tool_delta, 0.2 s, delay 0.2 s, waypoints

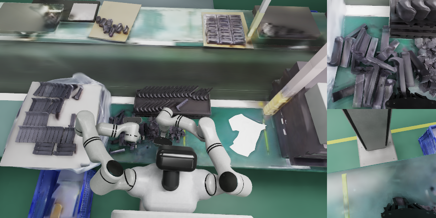R 11 1211 371, -3 99 -17, -98 1 20, 20. L -141 1187 404, -1 97 26, 100 1 3, 13. Camera 1233, 1 89 46, 100 -1 0

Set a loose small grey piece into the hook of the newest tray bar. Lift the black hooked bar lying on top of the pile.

R506497457500501501480 L507500474500500501487
